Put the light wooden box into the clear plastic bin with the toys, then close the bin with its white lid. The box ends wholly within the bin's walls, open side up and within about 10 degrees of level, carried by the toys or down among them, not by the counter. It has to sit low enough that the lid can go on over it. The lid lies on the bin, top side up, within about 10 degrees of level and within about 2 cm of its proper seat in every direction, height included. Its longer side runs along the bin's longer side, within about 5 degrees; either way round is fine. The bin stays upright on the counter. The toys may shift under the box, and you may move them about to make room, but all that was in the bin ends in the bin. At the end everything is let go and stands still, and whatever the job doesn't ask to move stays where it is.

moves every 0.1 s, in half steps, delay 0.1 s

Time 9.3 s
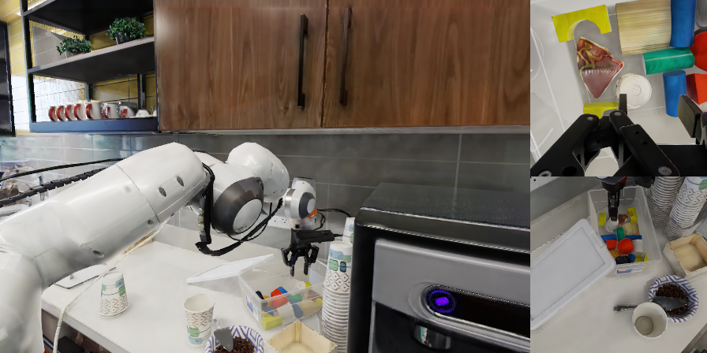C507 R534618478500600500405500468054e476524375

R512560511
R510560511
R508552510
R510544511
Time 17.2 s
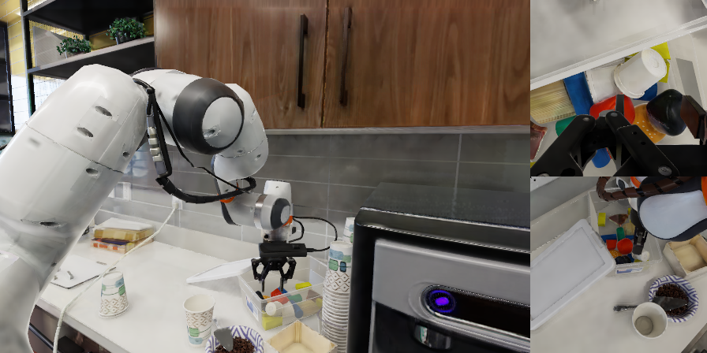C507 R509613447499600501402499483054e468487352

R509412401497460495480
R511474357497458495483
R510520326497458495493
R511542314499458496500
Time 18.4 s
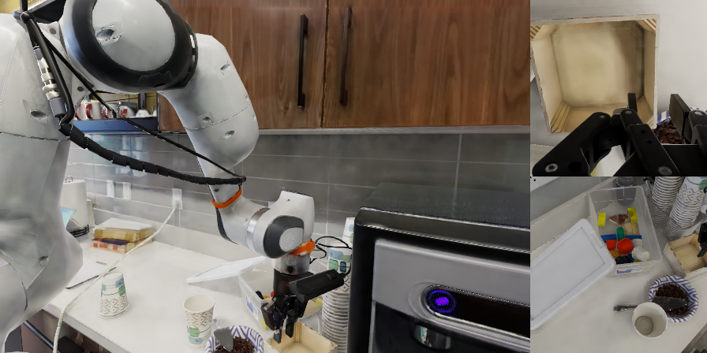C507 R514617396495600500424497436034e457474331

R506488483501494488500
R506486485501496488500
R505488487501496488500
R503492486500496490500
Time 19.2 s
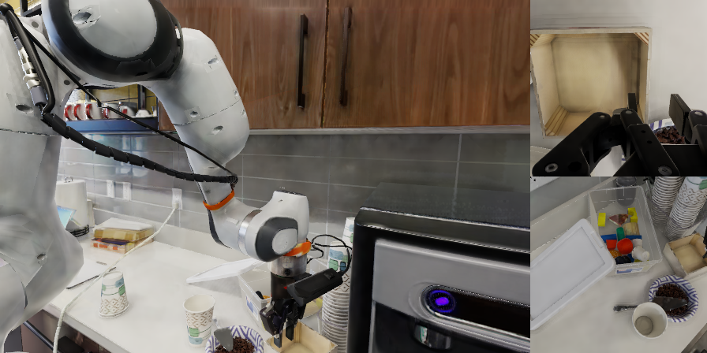C507 R515615393501600501426501433034e454472331

R501504504
R501504504
R501504506
R501504506
R501504506
R501502504
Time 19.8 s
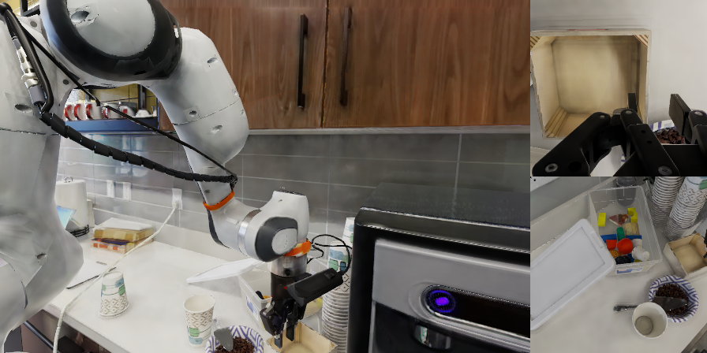C507 R515615393501600501426501433034e453472331

R501502504
R501502504
R501502504
R501502504
R503502505
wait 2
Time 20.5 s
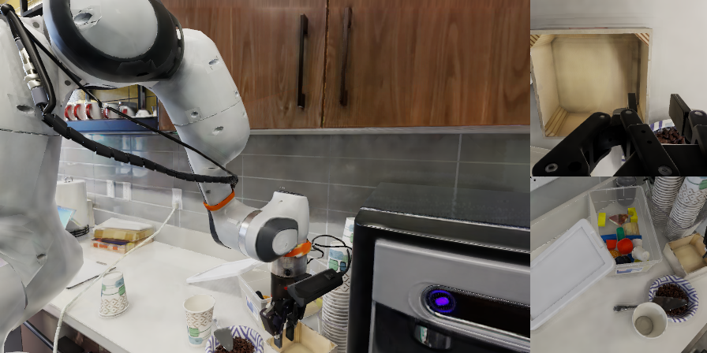C507 R515616393501600501426501433034e454472331

hold
hold
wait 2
R499518496
R499538494
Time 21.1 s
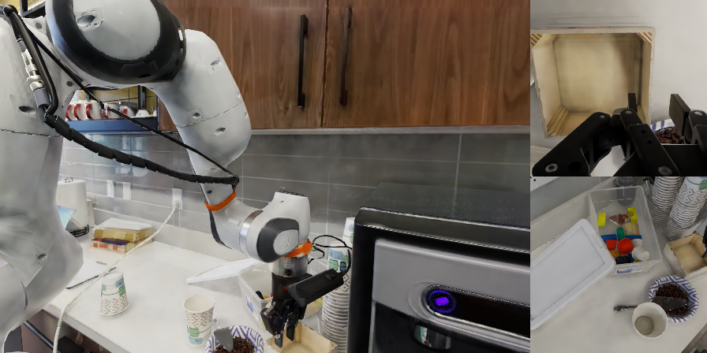C507 R515616393500600501426501433034e455472331

R499552496
R500558500
R499554504
R500546508
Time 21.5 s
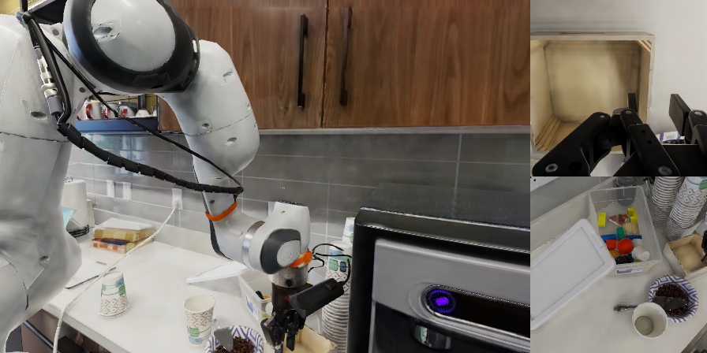C507 R515622392500600500427500432034e459474331

R502534509
R502524511
R502514509
R502506509
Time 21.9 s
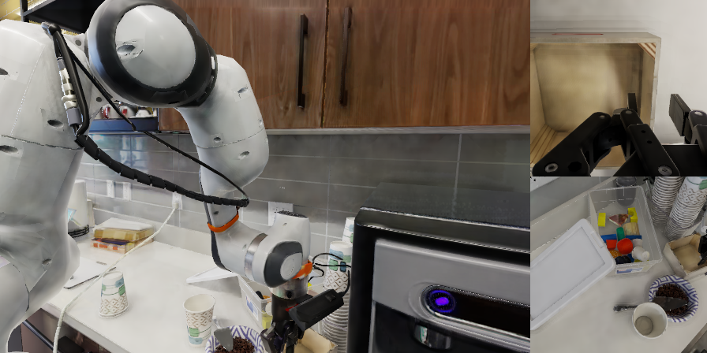C507 R515627392499600500427500432034e464477332

R501502506
R501500506
R501500504501502496466
R501502504501502496466
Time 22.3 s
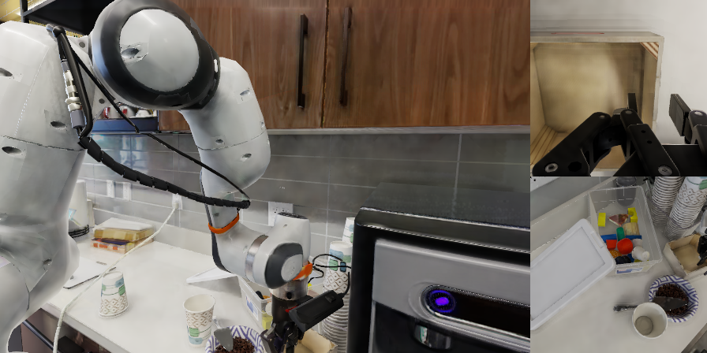C507 R515628392500600500427500432032e465478332

R499502504500502498470
R498502501500502500479
R498500500500500500489
R498500500500500500495
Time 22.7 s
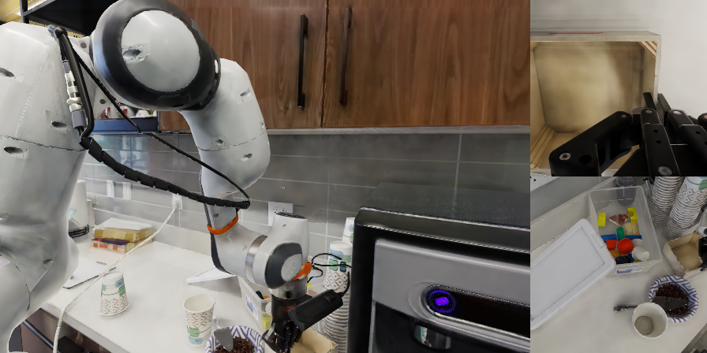C507 R515628393501600501426501433005e465478333

R498500500500500500495
R502496490500500500495
R505494481
R509490471
R511486462
R508460459
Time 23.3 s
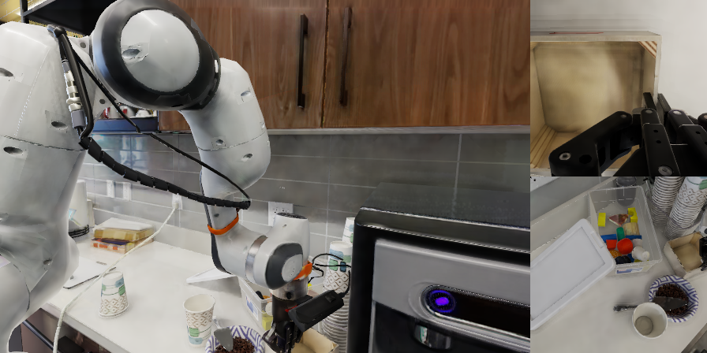C507 R516628392501600501425501433005e464478332

R499436459
R490402465
R479376466
R468352472494494499495
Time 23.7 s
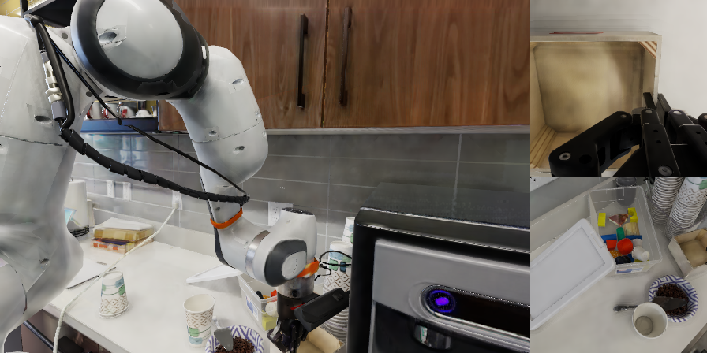C507 R518622389500600503424502435005e460475330

R458336476492494498495
R442338493492496498495
R430344508492496498495
R410382541494500499495
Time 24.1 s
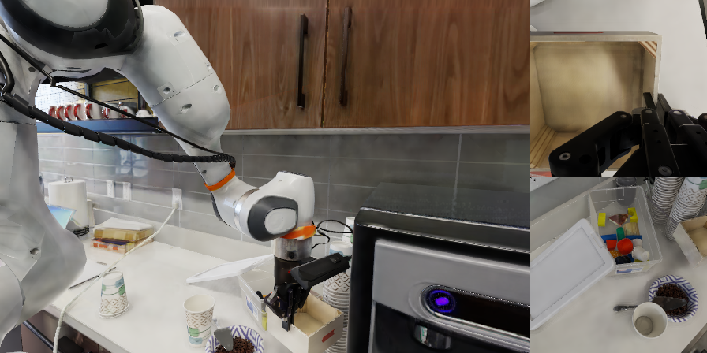C507 R515602390501600503424502435005e440467331

R395416570496502499495
R400450602496506501495
R410472621497512503495
R437484639497514505495
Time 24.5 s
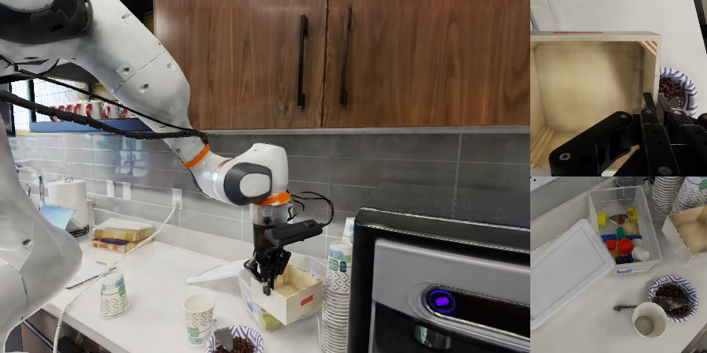C507 R503590403504600501423504436005e425466333

R460490651499516506495
R485496659498516508495
R500502664501516513495
R523508657501514515495
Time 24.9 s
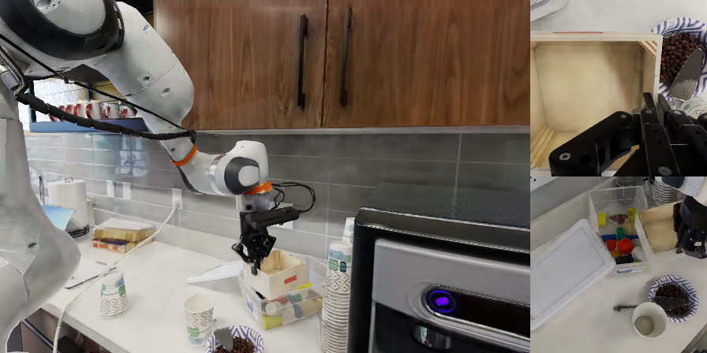C507 R497588424508600500419507442005e434467336

R541512651501514515495
R565516636499514514495
R582516624497512512495
R599518612495510511495
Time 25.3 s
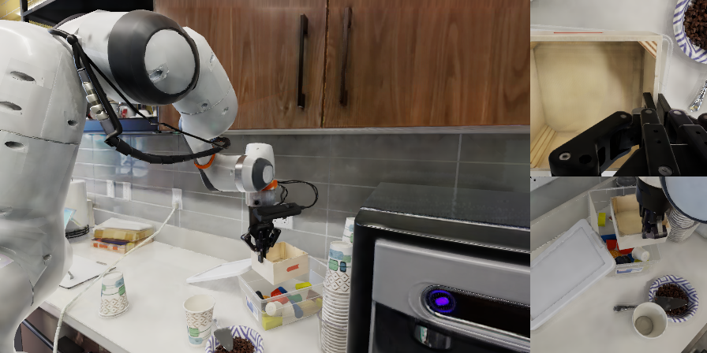C507 R502589444506600502415506447005e456476342

R611516604496508509495
R616514601496508507495
R618514600496508507495
R584510571496506507495
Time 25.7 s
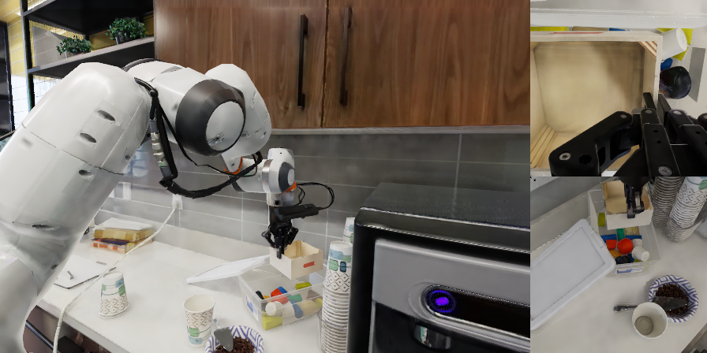C507 R518592459505600502413505450005e470489352

R551504545496504507495
R524498522497500505495
R511490507495500505495
R505484497495498503495
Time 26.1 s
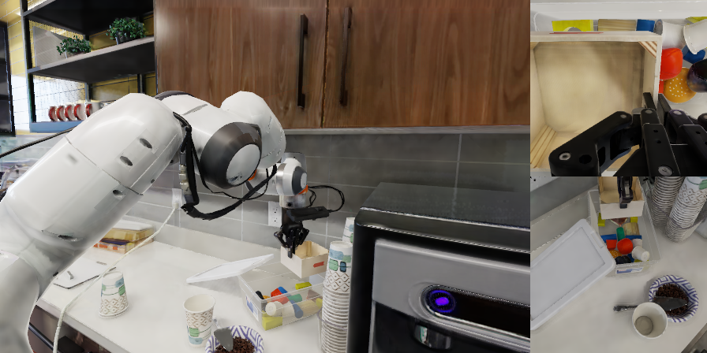C507 R525595467503600502412504453005e475499359

R503484495495498503495
R503488495
R501494494
hold
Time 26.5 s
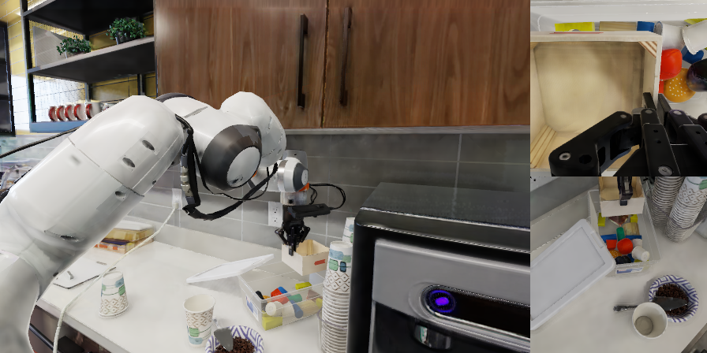C507 R526593467503600500412503453005e475500359

R496504499
R496504499
R496502501
hold
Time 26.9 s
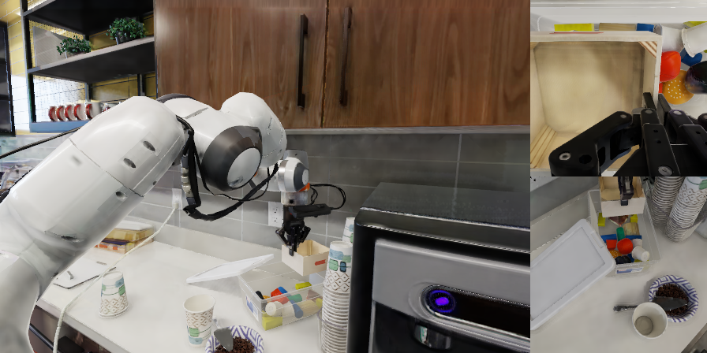C507 R526593466502600499412502452005e475500360

hold
hold
hold
hold
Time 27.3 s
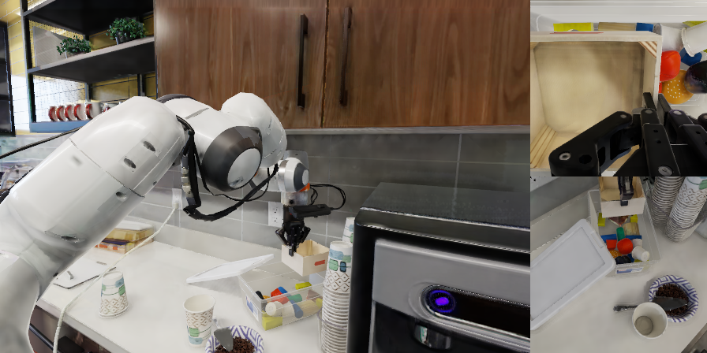C507 R526593466502600500412501452005e476500360

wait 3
R500522500
R500546500
R500576500
R502598500
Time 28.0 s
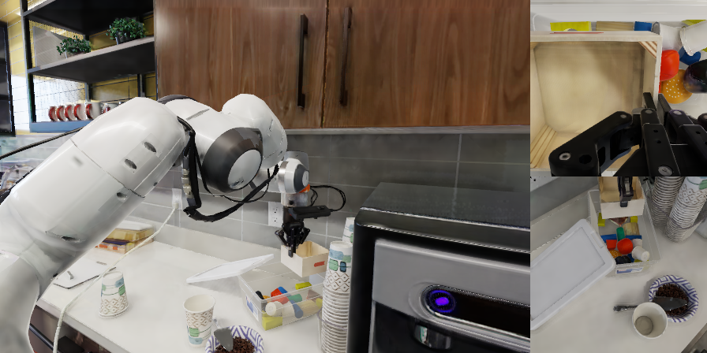C507 R526595466500600499412500452005e476501360

R505610503
R507614504
R507596504501498494495
R507580504502500492495
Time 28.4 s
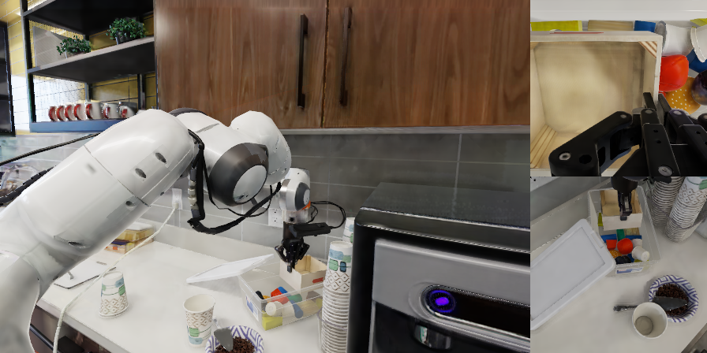C507 R525610466498600499412498452005e479507362

R507556504502500492495
R507538504502500492495
R507522504502500492495
R507512504502502492495
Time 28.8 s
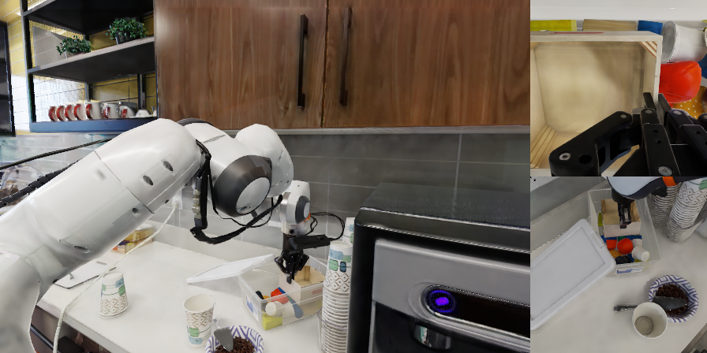C507 R525618466498600499413498451005e480511363

R508508502502502492495
R508508502502502492495
R508508502502502492495
R508508502502502492495
R506508501500502492495
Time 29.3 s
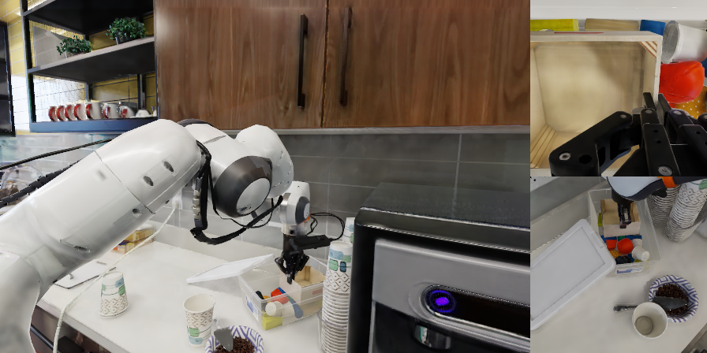C507 R526618466499600500413499451005e480511363

R500508498
R499504498
hold
hold
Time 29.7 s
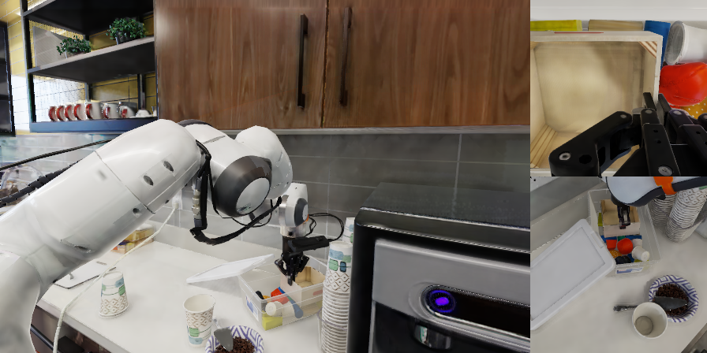C507 R526620467501600500412501452005e480511364

R501496496
R500496498
R500496498
R500496498
R500496498
R500496498
R500496498
hold
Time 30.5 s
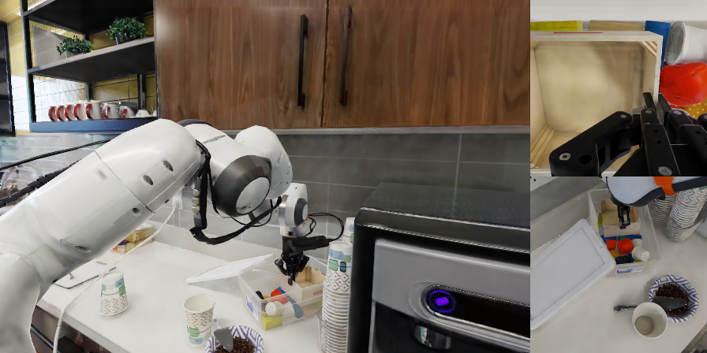C507 R526620467502600500412502452005e480511363

hold
hold
hold
R499500498500500502529
R499500498500500502529
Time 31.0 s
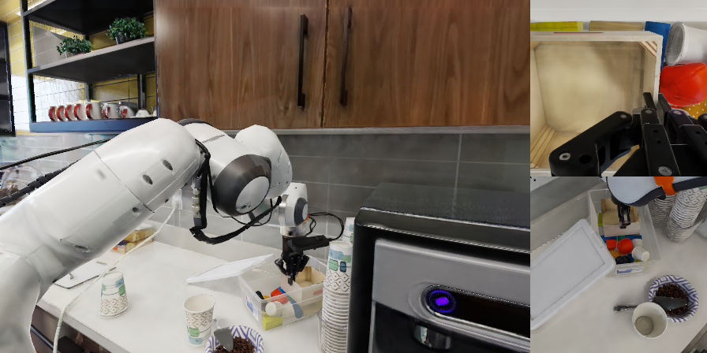C507 R526619466502600500412502452006e480510363

R498500500500500502527
R499500498500500502518
R499502498500500502508
R499502498
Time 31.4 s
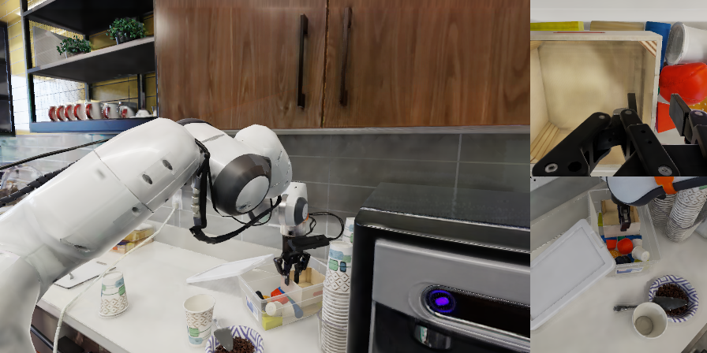C507 R526619467502600500412502452034e480510363

R499502498
R497502497
R496502499
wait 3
R498466500500502500516
R498430501500504500516
R491404504500526492513
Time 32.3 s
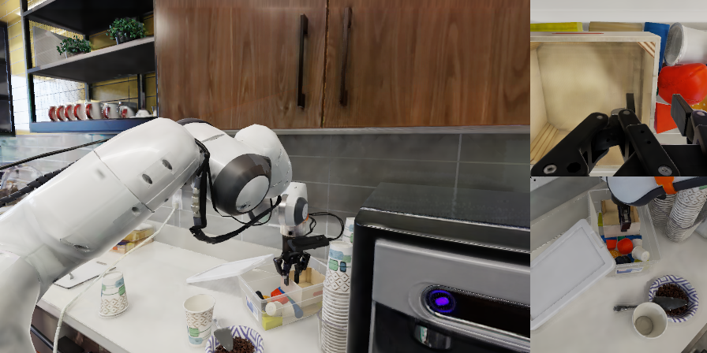C507 R526618466502600500412502452041e479509363

R482390506500546484500
R469396509497562477500
R457410508496568474500
R447432508494570472500
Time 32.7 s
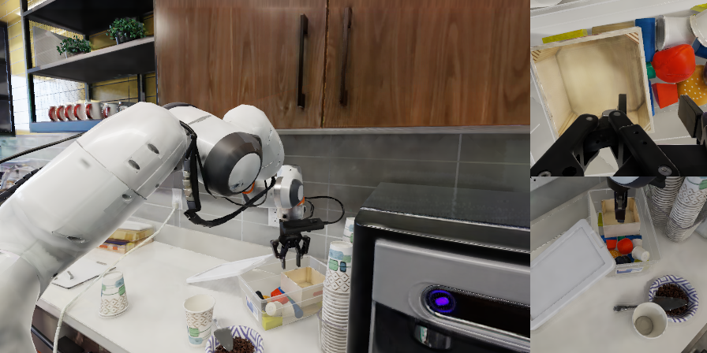C507 R525604468508600499404508472050e474502363

R444450510495572470500
R437474514495574468500
R432490519494574466500
R427500522494572466500
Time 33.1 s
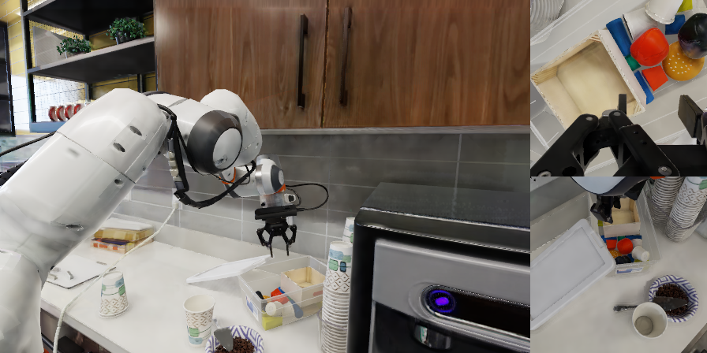C507 R515596470518598492402519508050e465496366

R424504527496572466500
R427502532496572464500
R430500537496572464500
R457502535498550473500
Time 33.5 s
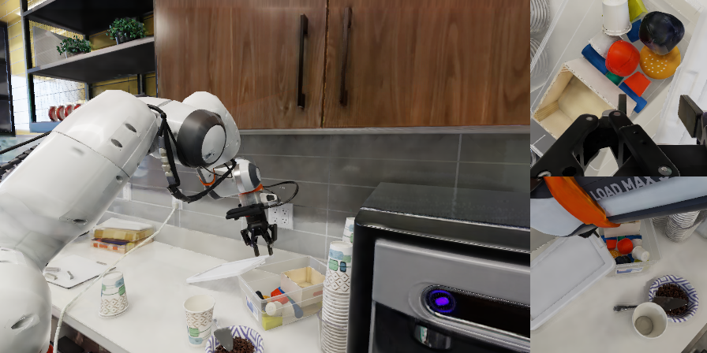C507 R502597471527594479415533542050e456496373

R482508533500530482500
R508512527500514490500
R520512519499508494500
R518510519501504494500
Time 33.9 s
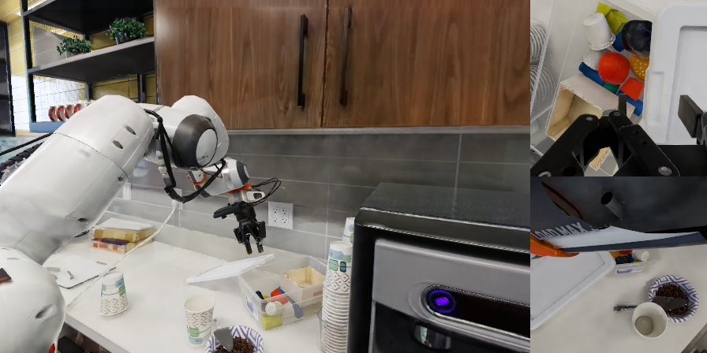C507 R496596473530592474426539555050e452498377

R512510519
R504510517
R501506515
R497502512
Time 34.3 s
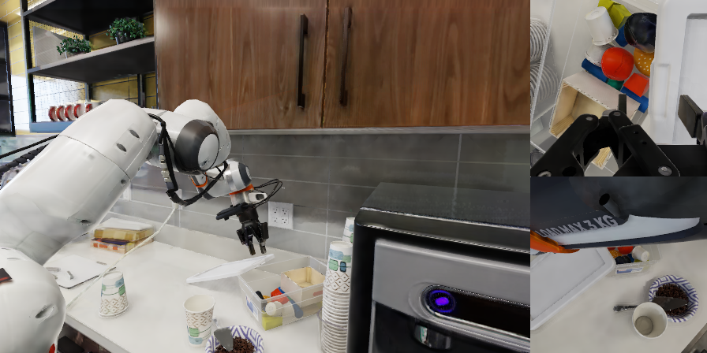C507 R498597474531591474428541556050e452500378

R497498505
R498496501
R499496498
R499498496
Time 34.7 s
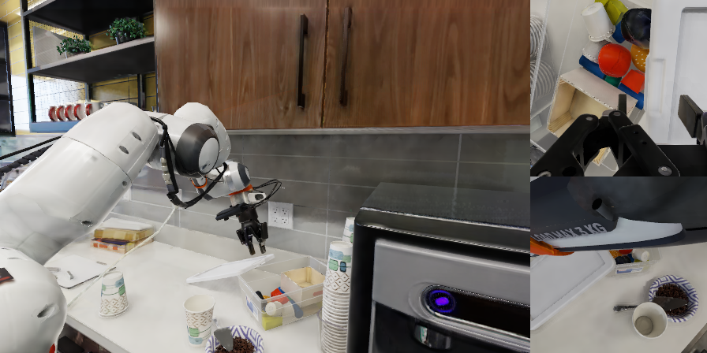C507 R498597476532591474428541556050e452501379

R499498496
R499498496
R499498496
R499498496
hold
hold
R501498496
R501500496
R501500496
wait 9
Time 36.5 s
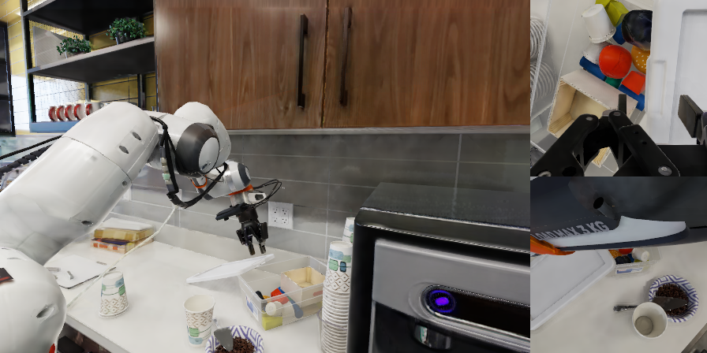C507 R498597475532591474428541556050e452501379

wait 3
R500518502
R500534502
R499544504
R500550508
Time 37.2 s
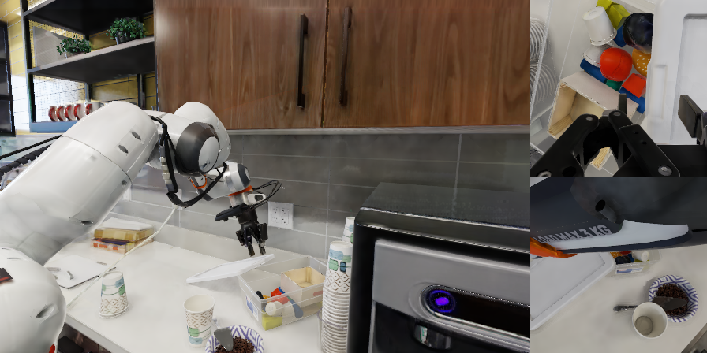C507 R497598474532591473428541555050e452501379

R503546513
R505542515
R507534516
R507530516
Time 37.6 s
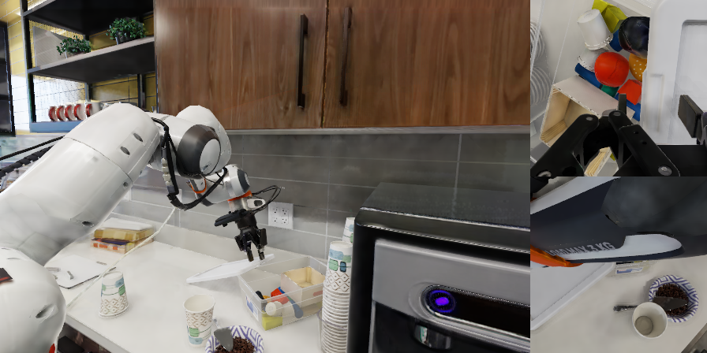C507 R497603474531591473427542554050e453502379

R507524516
R507520516
R507518516
R507518516
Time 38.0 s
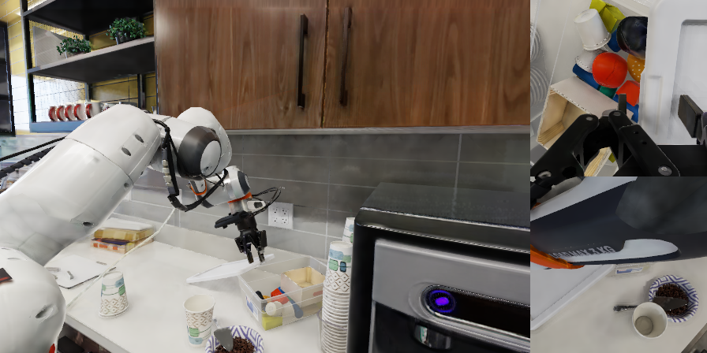C507 R497604474531591473427541554050e453503380

R507516514502502499460
R506512512500500498460
R504504509500500498460
R502498511500500500463
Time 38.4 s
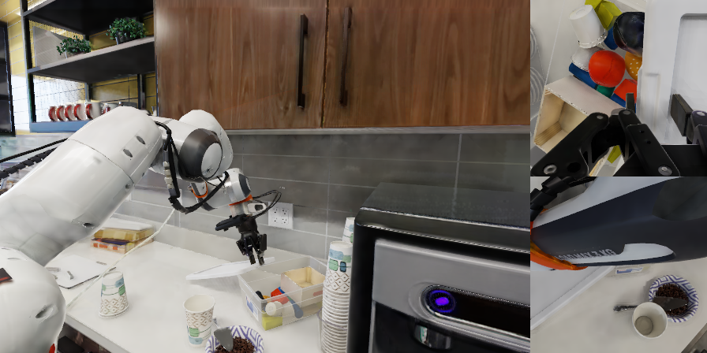C507 R498607474531591474428541555032e454504380

R500496508500500500473
R499496504500500500477
R498496500498500500478
R499496498498500500478
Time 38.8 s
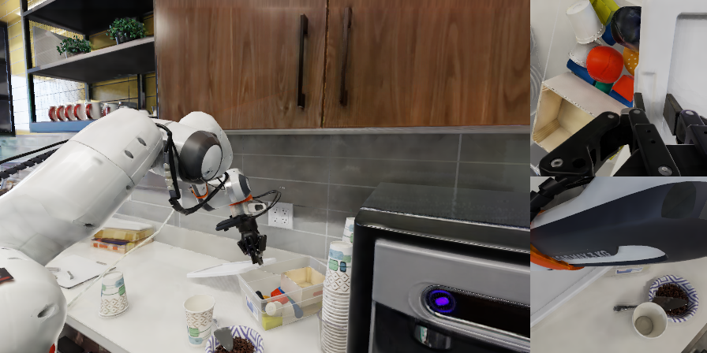C507 R498607476532591475428541556022e453504381

R499498496
R499498496
R499498494
R499498494
R499498496
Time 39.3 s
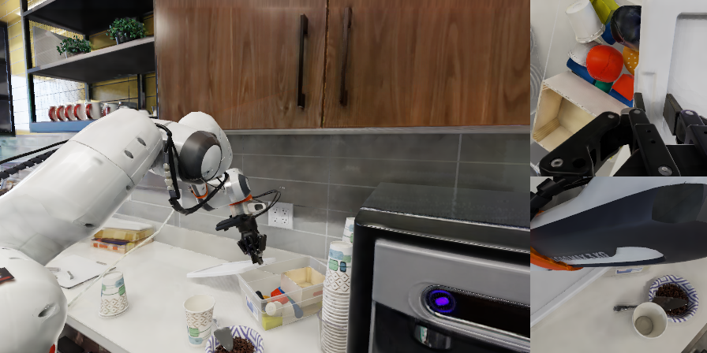C507 R498607476532591475428541556022e453505381

R499498496
hold
hold
hold
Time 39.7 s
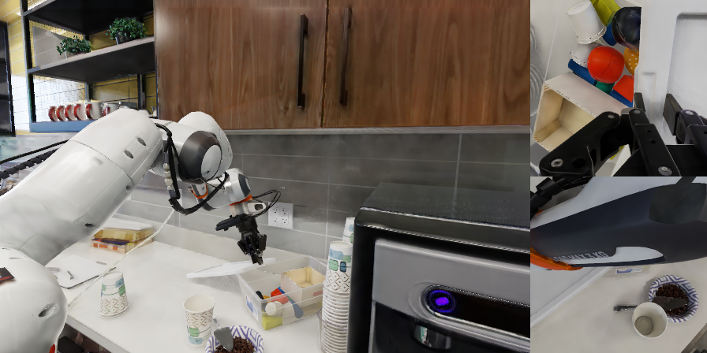C507 R498606476532591474428541556022e453504381

R497486495
R497472493
R492448482500502500490
R486426470502504500490
R481426448511518507490
R474438426518530512490
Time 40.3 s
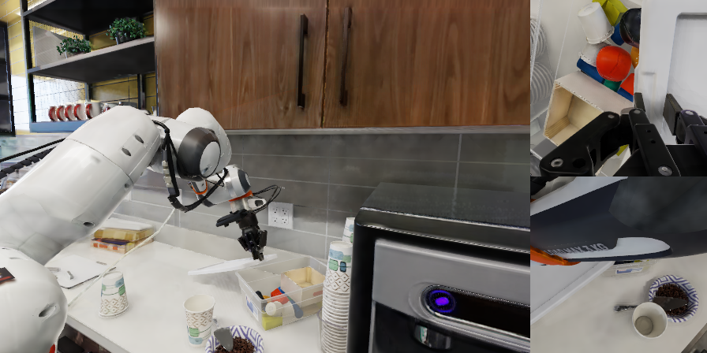C507 R498601475533591473429542557022e453502379

R476462402525546518490
R479480388530556519490
R480492384535562518490
R478496384535564516490
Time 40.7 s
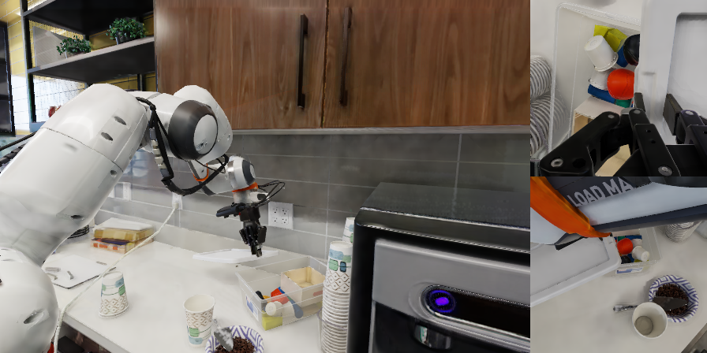C507 R497595465520595476441531574022e453492370

R473494389534566514490
R467492396532568512490
R465492405531570507490
R464494416528572504490
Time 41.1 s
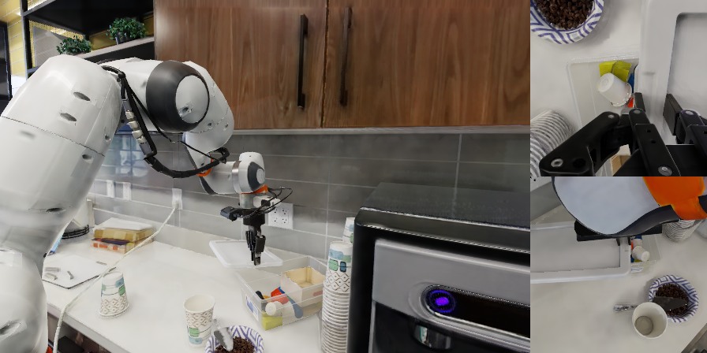C507 R496596451506599485467516593022e452481358

R464496426525574500490
R467496433521574499490
R468498443519576496490
R472498452517576496490
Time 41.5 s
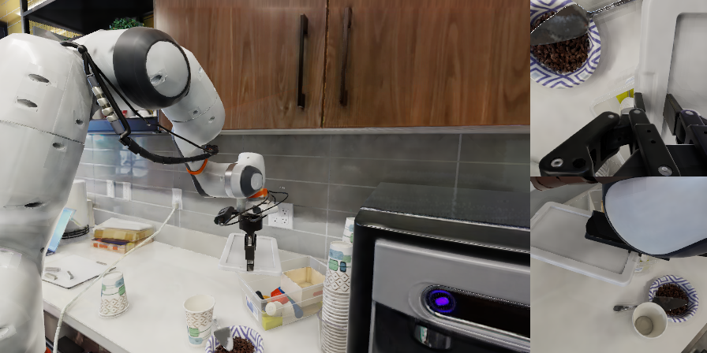C507 R492596442500600493501507600022e447475350

R480498464516576493490
R483500476514576493490
R488502489514576495490
R491504502512574494490
